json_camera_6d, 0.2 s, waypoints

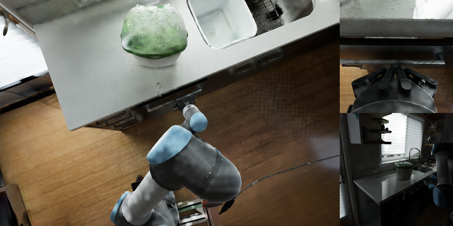R 65 -72 1033, -22 -40 89, 92 -38 5, 1. Camera 919, 0 -13 -99
{"arm": {"position": [0.065, -0.072, 1.033], "rotation": [-0.318, -0.831, -0.456, 0.923, -0.382, 0.053], "gripper": 0.001}}

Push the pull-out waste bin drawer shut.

{"arm": {"position": [0.059, -0.083, 1.032], "rotation": [-0.323, -0.824, -0.466, 0.920, -0.389, 0.050], "gripper": 0.000}}
